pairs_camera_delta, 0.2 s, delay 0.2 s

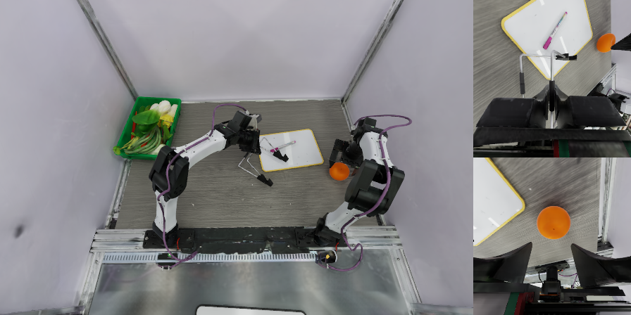R 453 46 956, 9 37 92, 91 34 -22, 88. L 93 -30 978, 65 11 75, 74 14 -66, 8. Camera 954, -2 -50 -86

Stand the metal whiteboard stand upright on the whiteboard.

R: grip=+1 | L: position x=+44 y=-47 z=+8 rotation rx=+2.7 ry=-10.6 rz=-22.3 grip=-8
